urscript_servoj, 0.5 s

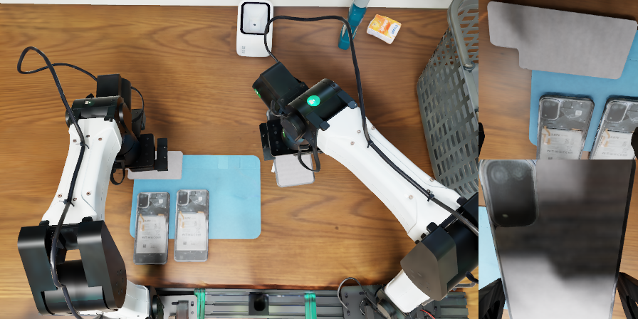R joints 34 103 92 -71 5 30, 310 -55 168, 17 0 -99, 8 -100 2, 75. L joints 2 98 73 -67 0 0, 297 262 114, -3 0 -100, 3 -100 0, 98. Camera 41 60 919, 31 -1 -95, -5 -100 0
servoj([0.6002, 1.8062, 1.6067, -1.2378, 0.0930, 0.5267]) # right
rq_move(59) # right
servoj([0.0378, 1.7021, 1.2779, -1.1717, 0.0051, 0.0018]) # left
rq_move(1) # left

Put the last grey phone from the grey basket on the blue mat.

servoj([0.7081, 1.9079, 1.6355, -1.1774, 0.0958, 0.6737]) # right
rq_move(93) # right
